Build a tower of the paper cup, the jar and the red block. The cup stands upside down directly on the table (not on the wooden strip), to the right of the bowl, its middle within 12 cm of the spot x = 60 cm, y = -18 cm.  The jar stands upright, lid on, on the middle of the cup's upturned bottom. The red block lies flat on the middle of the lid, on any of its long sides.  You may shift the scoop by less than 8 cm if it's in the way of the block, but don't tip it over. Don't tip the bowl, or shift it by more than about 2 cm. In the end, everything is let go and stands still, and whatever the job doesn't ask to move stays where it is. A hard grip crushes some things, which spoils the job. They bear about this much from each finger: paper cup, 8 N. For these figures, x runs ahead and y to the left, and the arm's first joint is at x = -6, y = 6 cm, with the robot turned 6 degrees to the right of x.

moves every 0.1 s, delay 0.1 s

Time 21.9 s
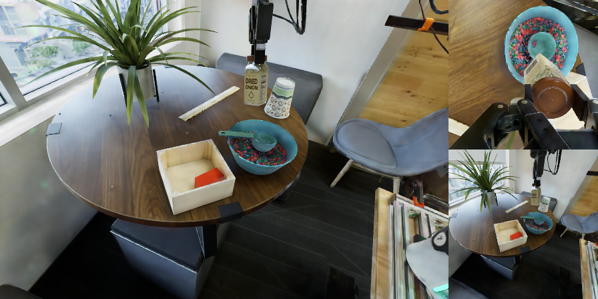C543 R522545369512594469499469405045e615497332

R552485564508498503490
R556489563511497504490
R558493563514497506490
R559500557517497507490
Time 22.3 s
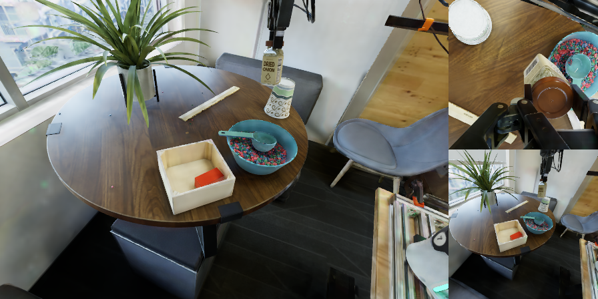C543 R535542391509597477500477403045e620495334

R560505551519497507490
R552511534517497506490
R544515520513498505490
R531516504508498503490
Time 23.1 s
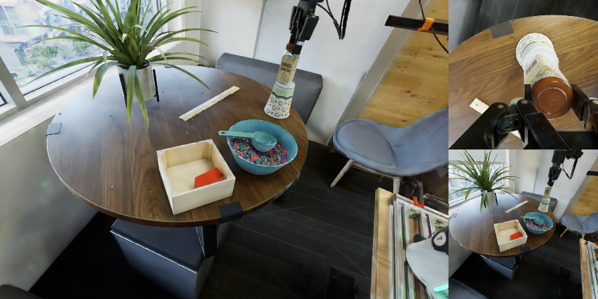C543 R553550411501600499504499400045e635485325

R507498495
R506497496
R506497496
R506497496
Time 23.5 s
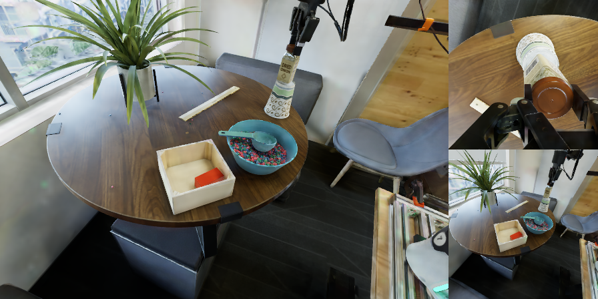C543 R554551411500600500504500400045e636484324

R506497497
R506498497
R505498498
R503498500
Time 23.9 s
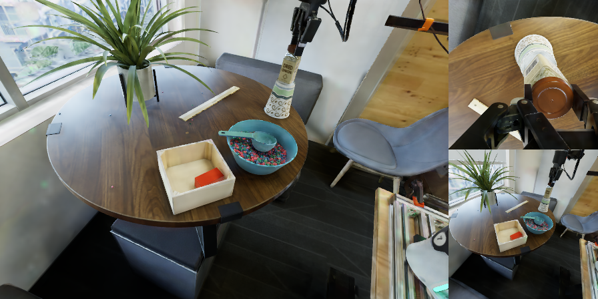C543 R555551410500600500505500400045e636484323

R501498501
R499498502
R498499501
R498499501
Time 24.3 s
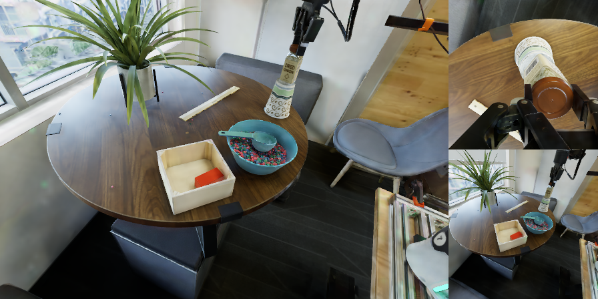C543 R555550410500600500505500400045e637484322

R498500501
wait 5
R498499501499501500520
R498499501499501500520
R498499501499501500520
R499499500499501500513
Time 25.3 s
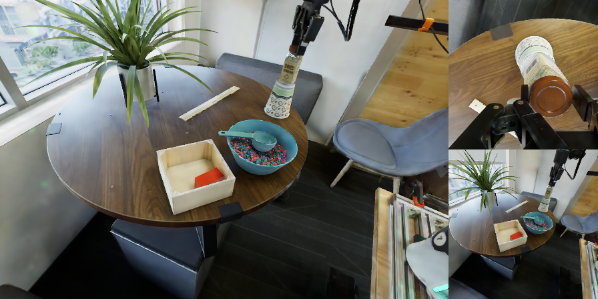C543 R555550410500600501505501400055e637484322

R499498499
R500495499
R497484496499499498500
R495475492500497497500
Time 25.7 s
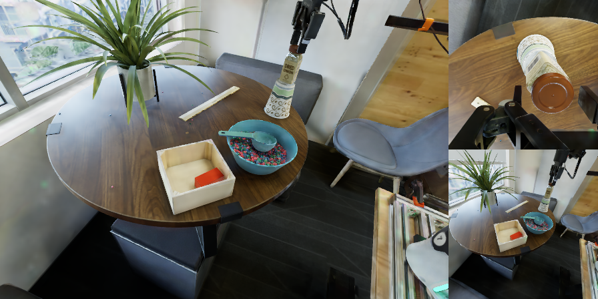C543 R555548410499600501505501400064e637484322

R484472481501491495500
R474473470502486493500
R462486456503480491500
R454497446503477489500
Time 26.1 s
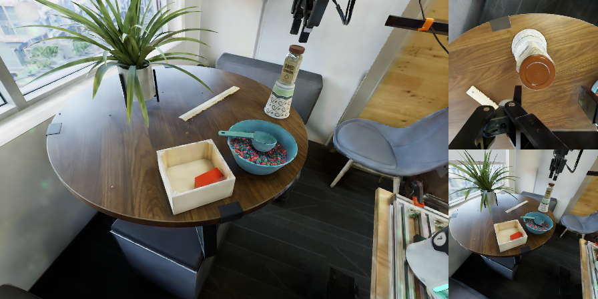C543 R550540405501600502513502401064e635484322

R452511440501478489500
R453519438500479489500
R456526439499481491500
R458529441498483492500
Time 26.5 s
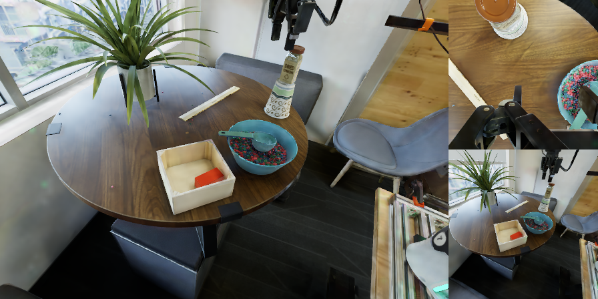C543 R535542386509600504534500406064e630485320

R460531441497485493482
R461533441497486493482
R462535441497488494485
R461537440496489494495
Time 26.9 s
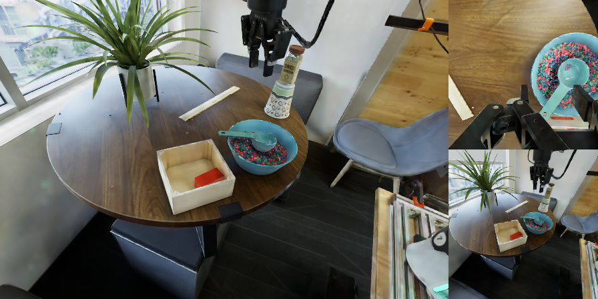C543 R522552367513599501549494413049e623488320

R461539440496492495500
R460541440495493497500
R460543442494495498500
R460544443493497500500
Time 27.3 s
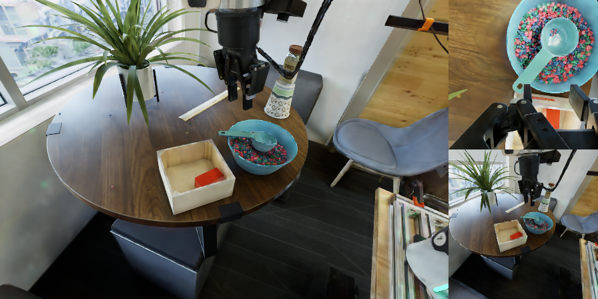C543 R512563348517598496558487419046e615492321

R463544447492500502500
R465544449490502504500
R474535460492504504500
R482527469493505504500
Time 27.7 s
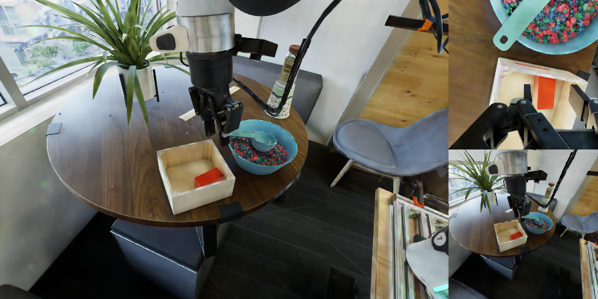C543 R501576333516598488560481422046e608497322

R492516480496504502500
R498508487498503501500
R501503491
R501501492
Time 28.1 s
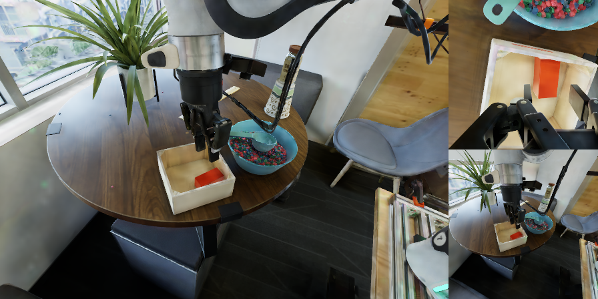C543 R497581329513598483559479422046e606499322

R502502492
R502502493
R503501495
R503500497
